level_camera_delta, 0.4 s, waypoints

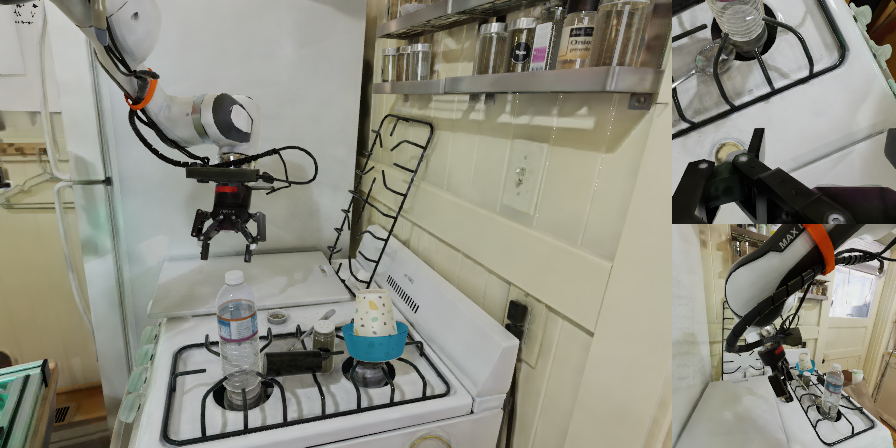R -206 329 732, -2 88 -48, -99 5 12, 87. Camera 486, 2 31 95, 100 -5 0

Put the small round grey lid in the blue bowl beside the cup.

R582554534475448504500
